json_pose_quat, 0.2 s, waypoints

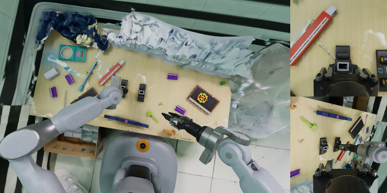R 451 -84 303, 29 69 -66, -14 71 69, 48. L 565 185 29, 25 0 -97, 0 -100 0, 42. Camera 473 15 987, 6 2 -100, 15 -99 -1
{"right": {"position": [0.451, -0.084, 0.303], "rotation": [0.161, -0.008, 0.911, 0.379], "gripper": 0.048}, "left": {"position": [0.565, 0.185, 0.029], "rotation": [0.000, 0.992, 0.002, 0.125], "gripper": 0.042}}

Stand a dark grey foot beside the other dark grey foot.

{"right": {"rotation": [0.162, -0.008, 0.911, 0.378], "gripper": 0.049}, "left": {"position": [0.566, 0.185, 0.025], "rotation": [0.000, 0.992, 0.003, 0.127], "gripper": 0.000}}
